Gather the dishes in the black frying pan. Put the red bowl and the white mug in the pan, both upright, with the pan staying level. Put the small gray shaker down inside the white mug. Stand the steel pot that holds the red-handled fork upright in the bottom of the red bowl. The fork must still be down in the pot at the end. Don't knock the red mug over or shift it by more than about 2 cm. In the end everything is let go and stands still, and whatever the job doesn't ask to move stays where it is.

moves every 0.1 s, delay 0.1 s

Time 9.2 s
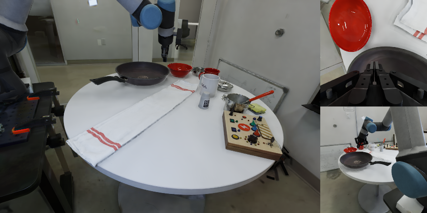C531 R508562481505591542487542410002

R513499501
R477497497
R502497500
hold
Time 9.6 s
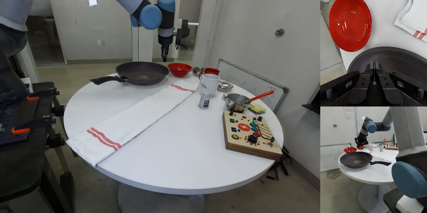C531 R511562481506591542487542410002

hold
R507500500500500500535
R513500500500500500535
R532502500500500500534
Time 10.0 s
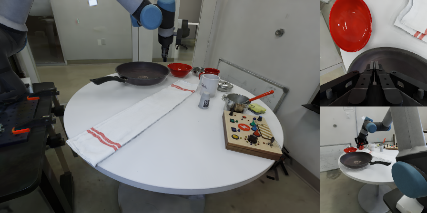C531 R513562481506591542487542410015

R545504500500500500521
R553510502500500500509
R550514503
R534524508
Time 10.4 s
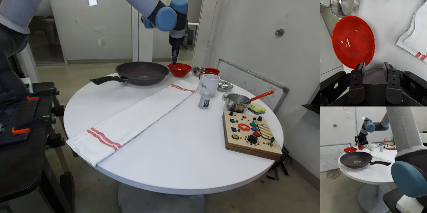C531 R531565482506591542487542410036

R520530512
R506535515
R505535515
R502527512
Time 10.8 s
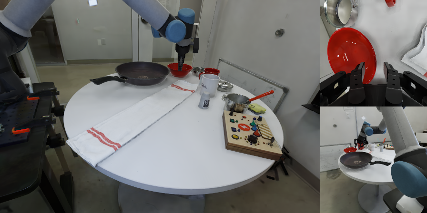C531 R534575486506591542487543410036

R502518508
R500508504
R500504502
R500502501
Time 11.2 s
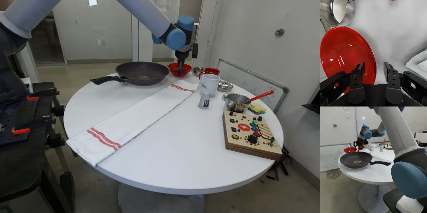C531 R535579488506591542487543410036

R500502501
R500502501
hold
R500501500500500500464
R500501500500500500464
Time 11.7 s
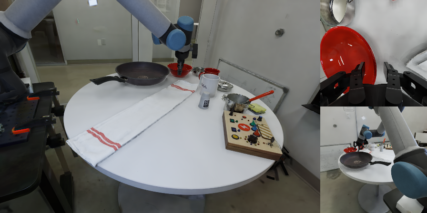C531 R535579489506591542487542410035

R500501500500500500466
R500501500500500500481
hold
hold
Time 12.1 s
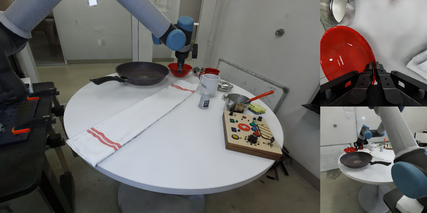C531 R535579489506591542487542410004

R500495500
R500489500
R500473500
R500460500
R492451499
R483452497
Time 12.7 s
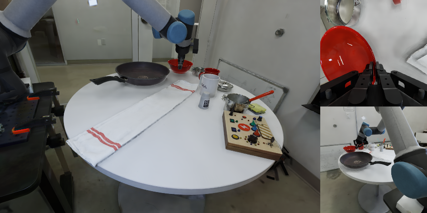C531 R533567488506591542487542410004

R464465494
R450478492
R436490489
R433493488
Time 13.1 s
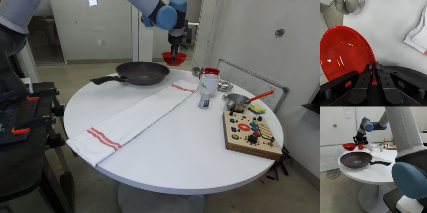C531 R518561486506591542487542410004

R430497488
R430497488
R430496488
R431496488
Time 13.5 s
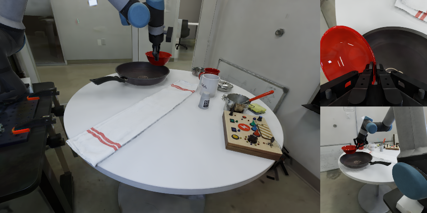C531 R493561481506591542487542410004

R441497490
R449498491
R466498494
R476497496
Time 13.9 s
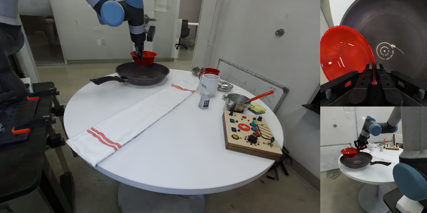C531 R474561478506591542487542410004

R490497499
R495498499
R499498500
hold
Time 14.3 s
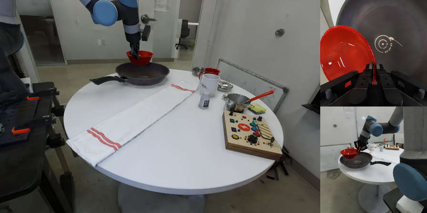C531 R472560477506591542487542410004

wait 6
R500506500
R500513500
R500529499
R500541499
